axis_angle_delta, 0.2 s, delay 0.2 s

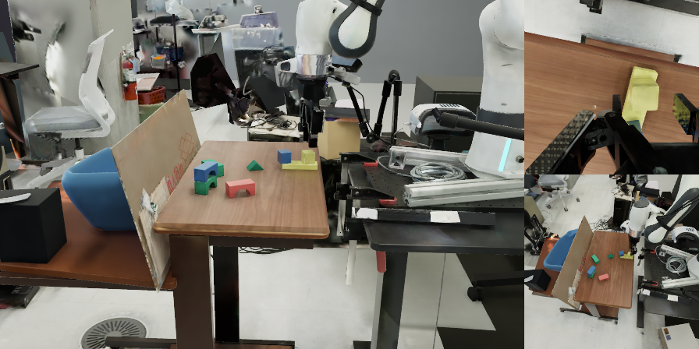R 448 -31 72, -1 -1 -100, -24 97 0, 54. Camera 463 1219 428, 8 -94 -34, -100 -9 0

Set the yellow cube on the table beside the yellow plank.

position: 0.2 0.1 -3.2; rotation: 0.06 -1.00 0.03 0.5; gripper: 1.4
